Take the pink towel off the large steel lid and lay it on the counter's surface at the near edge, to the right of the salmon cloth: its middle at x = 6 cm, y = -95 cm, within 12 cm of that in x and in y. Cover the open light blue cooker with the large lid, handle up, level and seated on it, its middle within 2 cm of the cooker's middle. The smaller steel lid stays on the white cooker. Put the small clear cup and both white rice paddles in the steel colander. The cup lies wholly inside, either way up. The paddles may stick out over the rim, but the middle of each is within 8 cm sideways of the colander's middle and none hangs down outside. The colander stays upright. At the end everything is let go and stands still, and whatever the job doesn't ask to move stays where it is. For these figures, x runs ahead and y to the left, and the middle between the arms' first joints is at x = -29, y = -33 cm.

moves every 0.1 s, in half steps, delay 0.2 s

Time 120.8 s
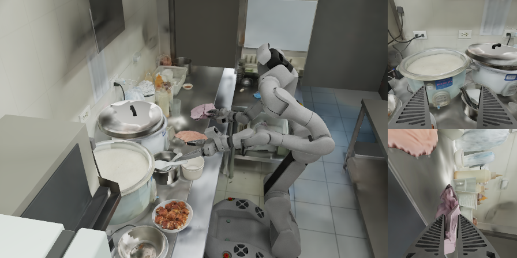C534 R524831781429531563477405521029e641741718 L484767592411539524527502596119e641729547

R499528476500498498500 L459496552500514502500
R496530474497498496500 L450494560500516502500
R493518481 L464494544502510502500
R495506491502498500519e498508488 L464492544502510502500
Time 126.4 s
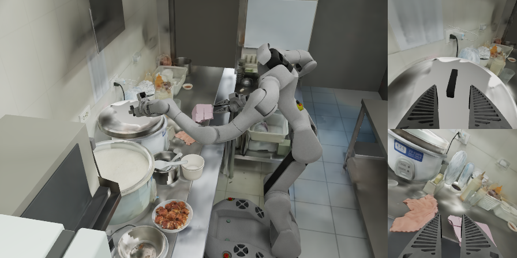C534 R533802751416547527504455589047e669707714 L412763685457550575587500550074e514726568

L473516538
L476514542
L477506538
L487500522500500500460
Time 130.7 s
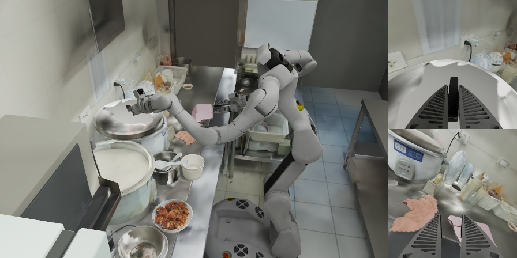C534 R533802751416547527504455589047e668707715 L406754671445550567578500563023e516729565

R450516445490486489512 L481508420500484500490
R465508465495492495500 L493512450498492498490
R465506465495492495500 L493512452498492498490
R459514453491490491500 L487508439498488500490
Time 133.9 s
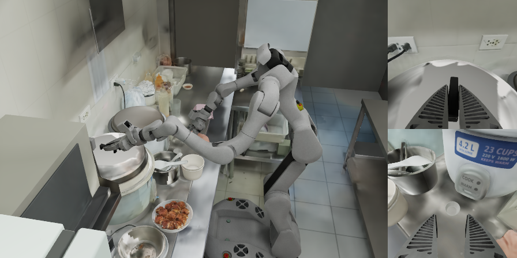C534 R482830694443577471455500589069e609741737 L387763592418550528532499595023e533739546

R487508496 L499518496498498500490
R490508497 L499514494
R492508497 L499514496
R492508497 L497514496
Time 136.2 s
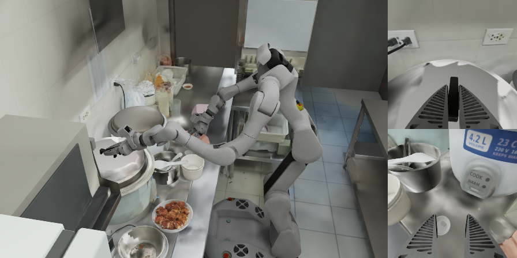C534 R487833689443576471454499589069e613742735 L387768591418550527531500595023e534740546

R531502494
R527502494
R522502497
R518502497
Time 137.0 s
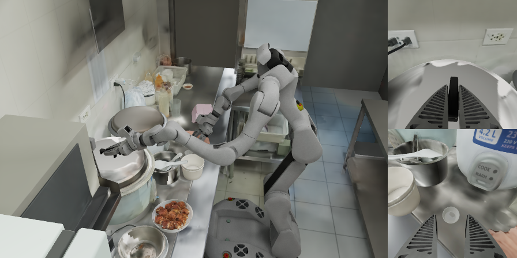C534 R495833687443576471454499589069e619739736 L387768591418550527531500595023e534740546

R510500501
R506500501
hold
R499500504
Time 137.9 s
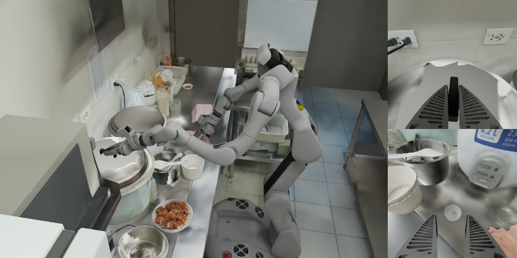C534 R497833687443577471454500589069e620740735 L387768591418550527531500595023e535740545

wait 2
R485520494 L500502500500500498532
R470542488 L500500500500500498532
R462536487 L520478495503500504540
R462522489 L537450491503500510526
R472520488 L549452489503500510517
R478518489 L551456493503502508507
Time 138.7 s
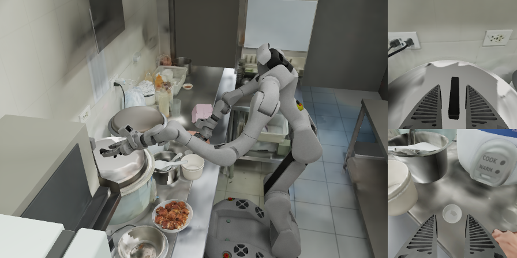C534 R492841686443577471455500589069e616744732 L390763589416547527531501595067e538742544

R480514491 L553452492505502507500
R484512490 L550452493505502509500
R491506491500498500495 L530476500
R495502493500498500495 L513496508
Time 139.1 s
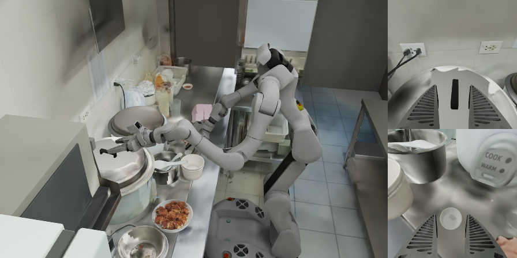C534 R489844684443577471455500589069e614747730 L399753585413541527530501595073e545745542

R499502494500498500492 L501496508
R501502494500498500492 L499494508
R501502496500498500492 L501494508
R501500496500498500492 L501494508
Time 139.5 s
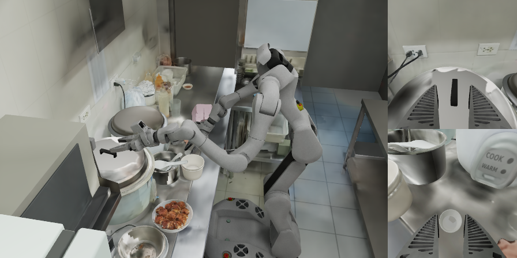C534 R488844684443577471455500589056e613747729 L401754585413541528531501595073e548746541

R499500496500500500492 L499494504
R499500496500500500492 L498496502
R500500498500500500492
R500500502502500500495
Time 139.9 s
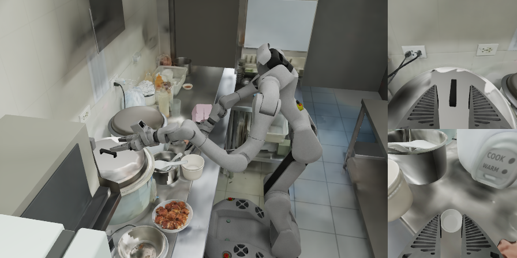C534 R488844683443577471455500589049e613747729 L401753586413541529531500595073e548746541

R500500502502500500495
R507486505500500500506
R513474508
R526456512
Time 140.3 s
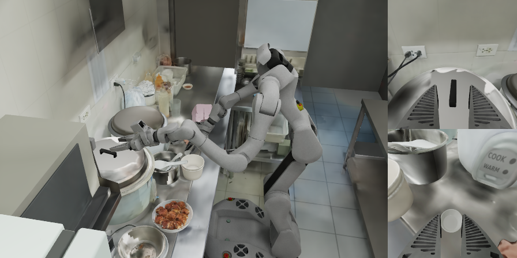C534 R488843683443577471454499589049e613746730 L401753586413540529531500595073e548746541

R534444513
R534452509 Le498492488
R538454509 Le498492486
R536450511 L499504496
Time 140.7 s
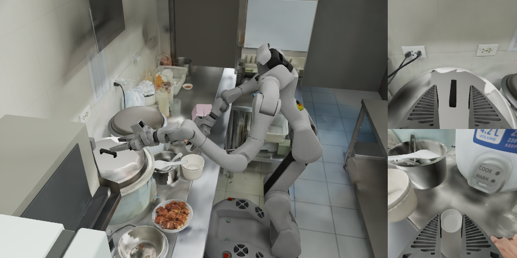C534 R491834686442576471455499589049e617742734 L401753586413540529532500595073e548746541

R536454509 L502504502
R529478504
R525482503
R519476505e518490501
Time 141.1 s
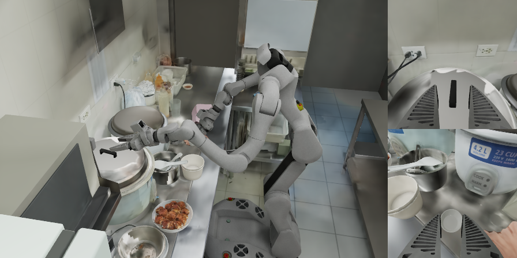C534 R496823688442576471454499589049e622736738 L401753586413540529531500595073e548745540

R519478503e518490499
R520484499 Le498492488
R516486500 Le498490486
R514490498 L499500496
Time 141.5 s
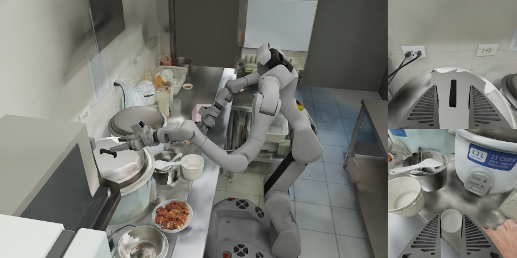C534 R498818690442576471455499589049e624734739 L401753587413540529532499595073e548745539

R512492498
R510490499
R510492499
R510492499
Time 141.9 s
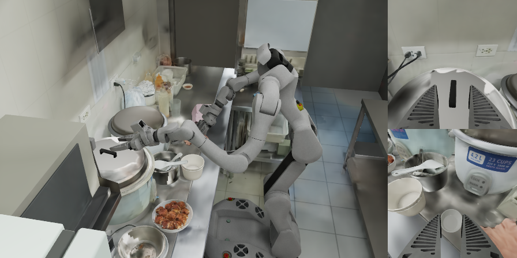C534 R500816690442576471455499589049e625733739 L401753586413540529531500595073e548744538

R510492499
R510496497
R508500497 Le499492490
R504500497 Le499492490
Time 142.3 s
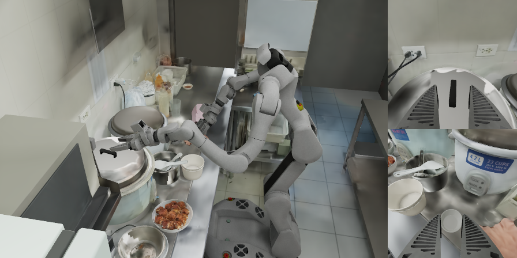C534 R501815690442577471455499589049e626732739 L401753586413540529531500595073e548744537

L499500494
hold
hold
hold
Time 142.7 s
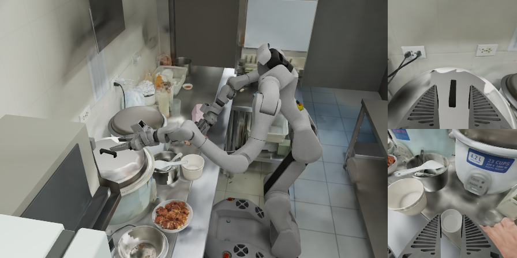C534 R501815690443577471455500589049e627731739 L401753586413540529532500595073e548744536

hold
hold
hold
hold
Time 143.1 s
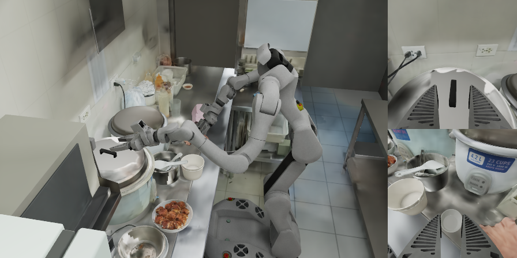C534 R501815690443577471455500589049e627732739 L401753586413540529531500595073e548743536

R504492471
R508484442499500504500
R508480426497500507500
R503486449
R499484452
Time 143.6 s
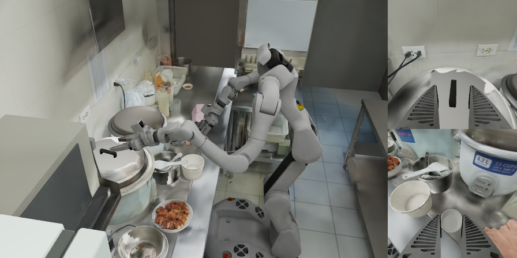C534 R503813681442576470454500589049e627734737 L401753586413540529531500595073e548743536

R502484441499500504500
R502478427
R499484452 Le496490488
R493484450499500504500 Le498490488
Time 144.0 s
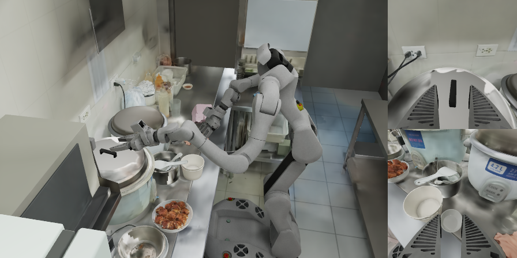C534 R504810671441575469454500589049e626738734 L401753586413540529531500595073e548743536

R497488436
R494486428499500504500e485546450 L501502504
R487484451
R487488451
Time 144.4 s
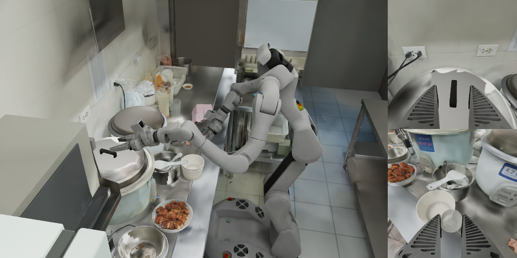C534 R505808657440574468453501588049e624745727 L401753586413540529531500595073e548742535

R487492439501498504500
R484490430
R484490456 Le498488488
R483492454 Le498488486
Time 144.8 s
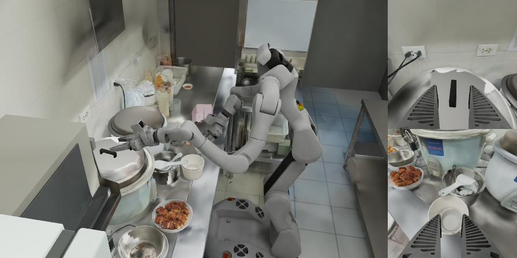C534 R505807644440573466452501588049e620752719 L401753586413540529531500595073e548742534

R485498439502498502500e462526461 L499500494
R482496428e456528458
R481494452
R483494450498498502500
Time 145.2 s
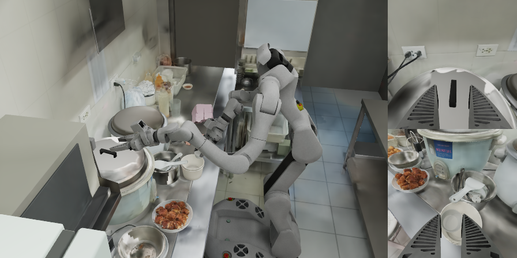C534 R503807633440573467451500587049e615757710 L401753586413540529532500595073e548741533

R489500435
R482498430
R485496450500500502500e469512466
R485500450e469508470 Le497490490
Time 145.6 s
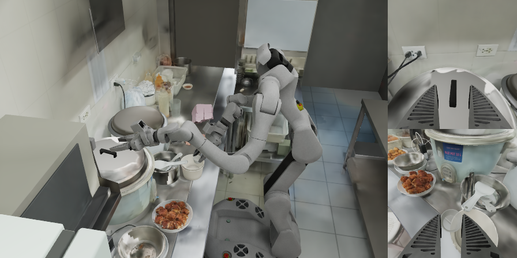C534 R502807622441573465450501586049e610760703 L401753586413540529531500595073e549741533

R483508438500498502500 Le496488488
R482510428 L499500496
R483504452
R486518458502504500500
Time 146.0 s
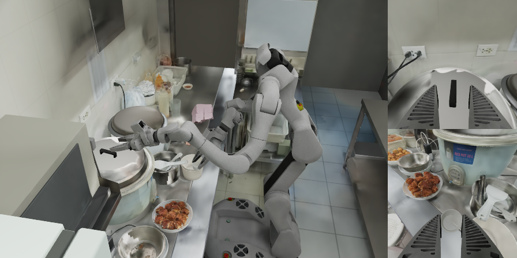C534 R501809610441573464448500586049e604762696 L401753586413540529531500595073e549740532

R486538456
R485546448502506498500
R487532465e499500462
R490538475500506500500
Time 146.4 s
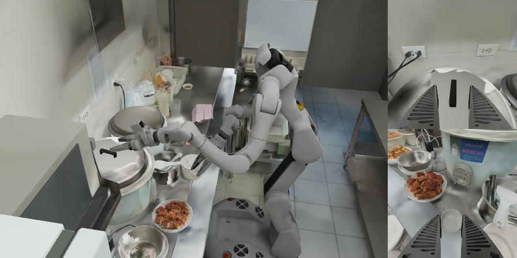C534 R499815601442574466450500586049e602763688 L401753586413540529531500595073e549740532

R497558476500508498500 Le497490490
R497572476501508496500 Le497490490
R495548482502506498500 L497500496
R494546485502506500500e509496466
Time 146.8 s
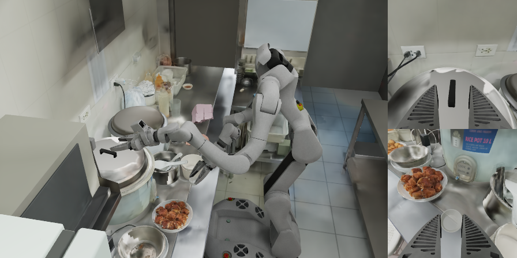C534 R497827596442575470454500589049e602762681 L401753586413540529531500595073e549739531

R494558483502506500500e509494460
R501570480501508496500
R498550488502506498500 L529502494
R501530490 L557506488
